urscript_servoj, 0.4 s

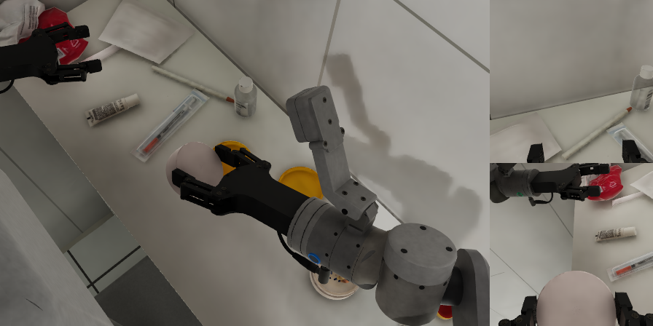R joints 25 49 -42 -113 52 36 55, 260 24 184, -24 93 -30, 90 9 -42, 63. L joints 70 15 -32 -129 -35 -12 -33, 259 312 117, 94 -29 -18, -28 -96 6, 63. Camera 144 -191 699, 27 33 -90, 77 -64 0
servoj([0.4297, 0.8521, -0.7312, -1.9639, 0.9090, 0.6347, 0.9521]) # right
rq_move(34) # right
servoj([1.2249, 0.2574, -0.5534, -2.2432, -0.6160, -0.2052, -0.5696]) # left
rq_move(32) # left

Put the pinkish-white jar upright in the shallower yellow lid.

servoj([0.2562, 0.7751, -0.5998, -1.8790, 1.2625, 0.6675, 0.8773]) # right
rq_move(57) # right
servoj([1.0313, 0.2372, -0.2976, -2.2147, -0.7346, -0.3111, -0.7170]) # left
rq_move(172) # left
